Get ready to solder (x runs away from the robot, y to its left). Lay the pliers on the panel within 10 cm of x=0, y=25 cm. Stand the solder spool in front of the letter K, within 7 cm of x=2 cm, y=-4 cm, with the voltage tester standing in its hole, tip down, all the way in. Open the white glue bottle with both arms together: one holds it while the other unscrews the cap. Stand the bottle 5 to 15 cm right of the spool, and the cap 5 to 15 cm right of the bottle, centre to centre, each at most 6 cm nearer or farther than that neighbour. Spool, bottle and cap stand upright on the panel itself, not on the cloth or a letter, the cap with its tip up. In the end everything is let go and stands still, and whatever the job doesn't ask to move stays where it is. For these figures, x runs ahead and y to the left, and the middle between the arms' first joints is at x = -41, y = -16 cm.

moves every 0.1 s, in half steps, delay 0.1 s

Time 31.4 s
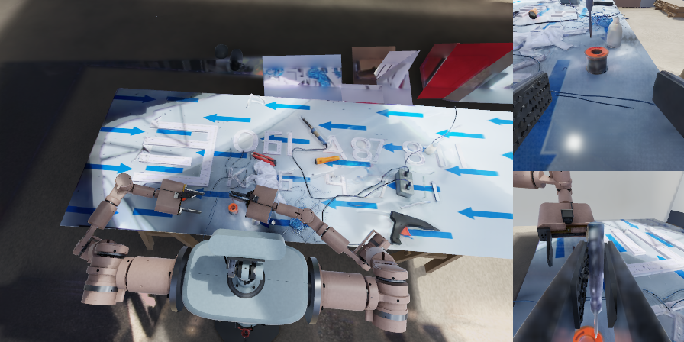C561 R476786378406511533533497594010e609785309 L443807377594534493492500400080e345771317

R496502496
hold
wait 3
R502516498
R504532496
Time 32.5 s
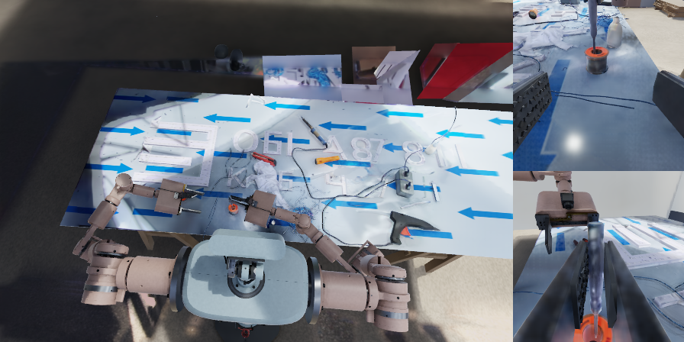C561 R475796377406509533533499594010e602790300 L443807377594534493492500400080e345771317

R500520500e482508481
R500518500e483508483
R498510498
hold
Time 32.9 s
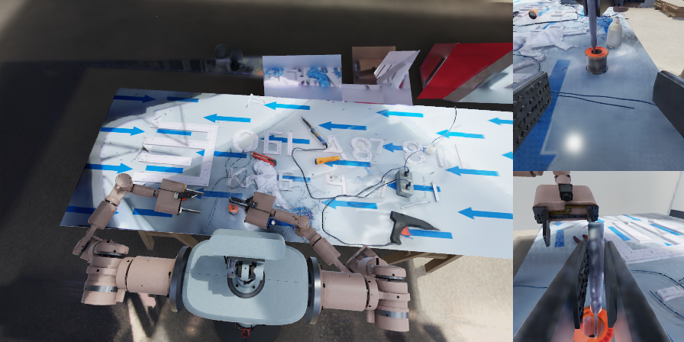C561 R475799377406509533533499594010e599791297 L443807377594534493492500400080e345771317

hold
hold
R500502500500500500514
R500500500500500500509
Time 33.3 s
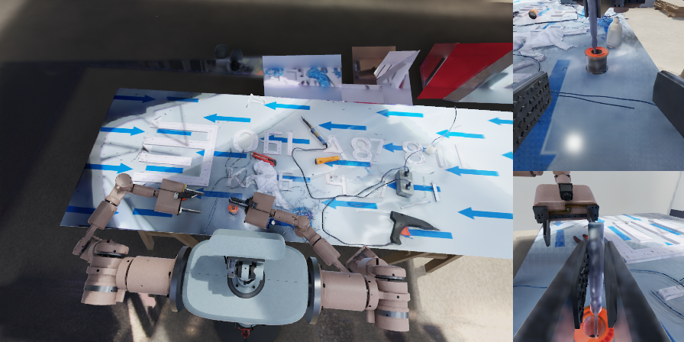C561 R475800377406509533533500594014e599791297 L443807377594534493492500400080e345771317

hold
hold
hold
hold
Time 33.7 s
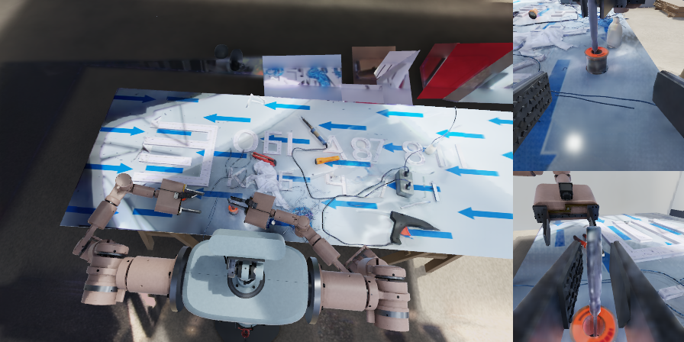C561 R475800377406509533533500594020e599791297 L443807377594534493492500400080e345771317

hold
R500500500500500500512
R500500500500500500512
R516500495500500500514
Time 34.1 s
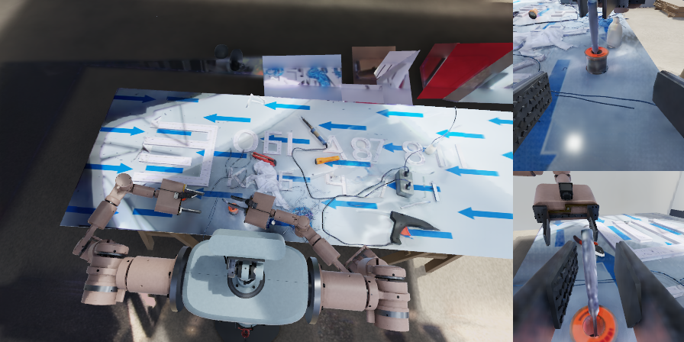C561 R475800377406509533533500594029e599791296 L443807377594534493492500400080e345771317

R531498489500500500510
R545494486500500500517
R555492484500500498514
R567480489494500480510
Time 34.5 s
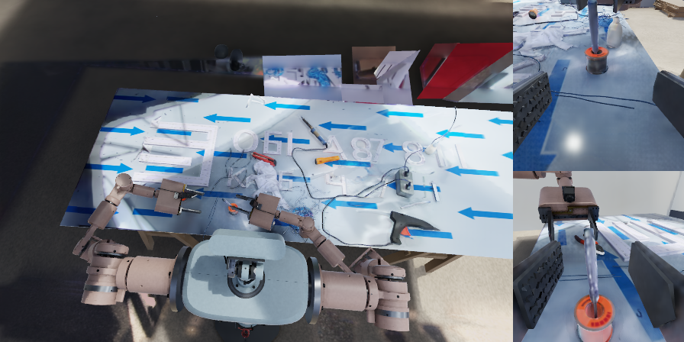C561 R483798375406509533533500594055e609789298 L443807377594534493492500400080e345771317

R576468494489500463506
R587454503496498452508
R597448506494498448506e595394607
R591452513494500452505e561408587
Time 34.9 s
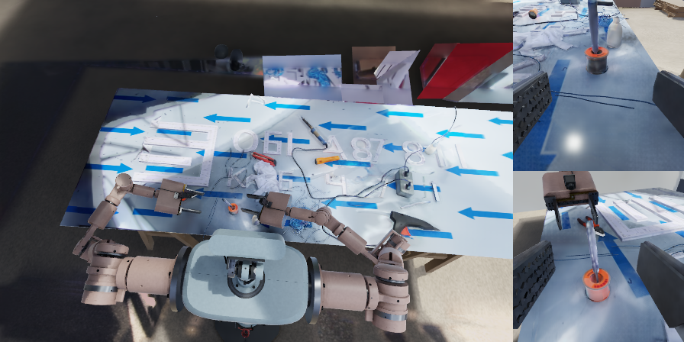C561 R494793372410531529532505594065e627778310 L443807377594534493492500400080e345771317

R576460518499502460500e538420573
R537476511503500482500
R509488507
hold
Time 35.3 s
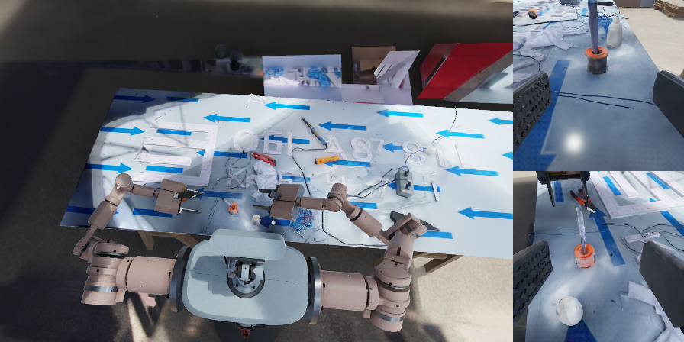C561 R506785374418550529533499594069e634765322 L443807377594534493492500400080e345771317

hold
hold
hold
hold
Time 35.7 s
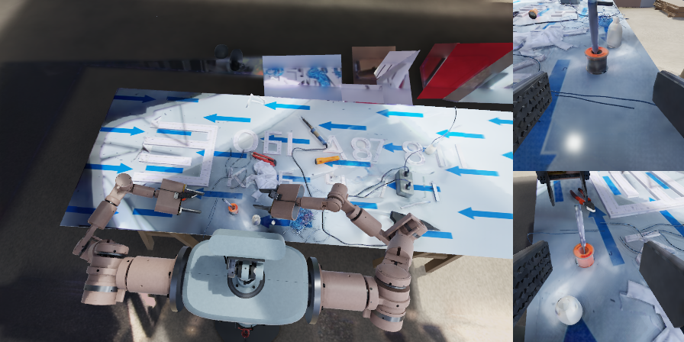C561 R506785374418550529533499594069e634765322 L443807377594534493492500400080e345771317

hold
hold
hold
hold
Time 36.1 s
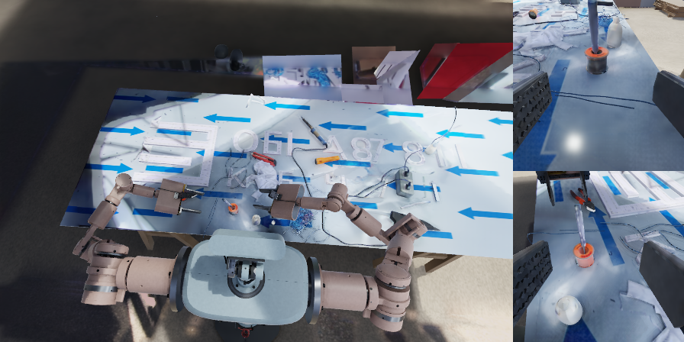C561 R506785374418550529533499594069e634765322 L443807377594534493492500400080e345771317

hold
hold
hold
hold
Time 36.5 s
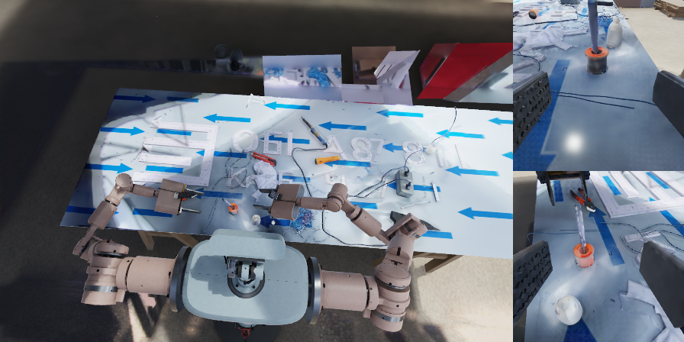C561 R506785374418550529533499594069e634765322 L443807377594534493492500400080e345771317

done
